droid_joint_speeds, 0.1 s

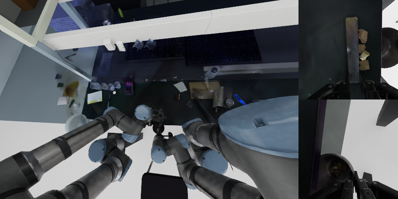R joints 24 -89 -161 -23 76 193, 95 -33 -36, 25 5 -97, -95 -20 -25, 5. L joints -120 -89 -145 -36 90 60, 215 28 14, 0 0 -100, -100 1 0, 23. Camera 153 -86 782, 26 17 -95, 5 -98 -17

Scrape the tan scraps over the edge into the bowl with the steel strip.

[0.00, 0.00, 0.00, 0.00, 0.00, 0.00, 1.00, 0.01, -0.01, 0.01, 0.00, 0.00, 0.01, 0.74]
